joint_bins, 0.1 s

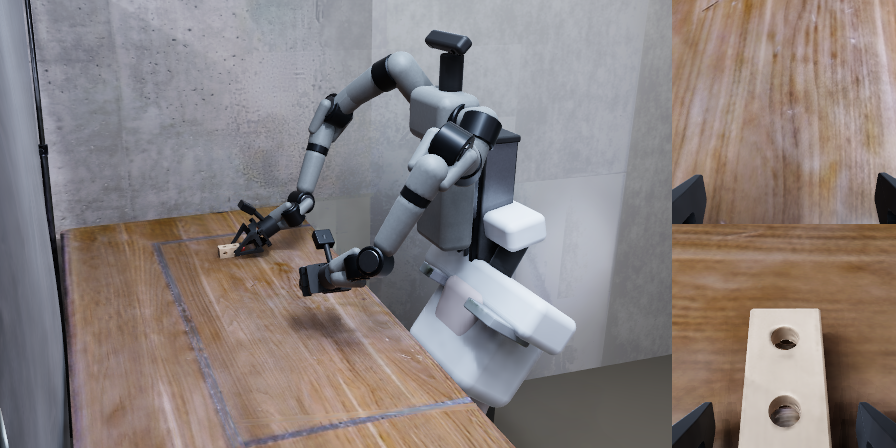R joints -49 43 -98 -71 89 -33 19, 495 -281 19, 87 1 -49, 0 -100 -1, 56. L joints 54 150 30 -108 79 -44 -38, 406 159 84, 8 -85 -53, -100 -6 -6, 69. Camera 927 1693 824, -33 -88 -34, -94 35 0

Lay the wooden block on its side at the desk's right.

126 129 127 127 129 128 128 168 128 128 128 128 128 128 128 199
